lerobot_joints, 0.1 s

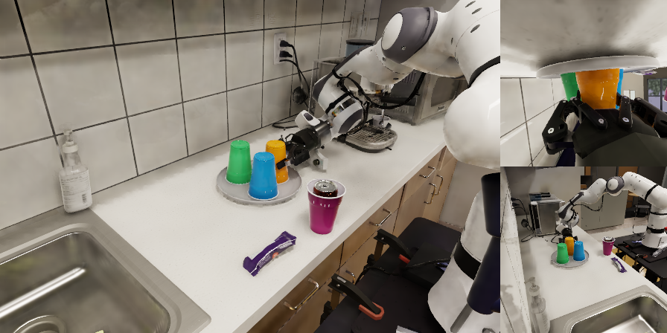R joints -50 66 16 -75 48 93 -139, 600 -176 191, 22 94 -27, -97 24 5, 72. Camera 5 545 654, 61 -65 -46, -73 -69 0
{"j1.pos": -49.9, "j2.pos": 65.8, "j3.pos": 16.0, "j4.pos": -75.3, "j5.pos": 47.7, "j6.pos": 93.0, "j7.pos": -139.0, "grip.pos": 84}

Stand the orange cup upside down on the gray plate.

{"j1.pos": -49.8, "j2.pos": 65.5, "j3.pos": 16.1, "j4.pos": -75.3, "j5.pos": 47.5, "j6.pos": 94.3, "j7.pos": -141.4, "grip.pos": 84}
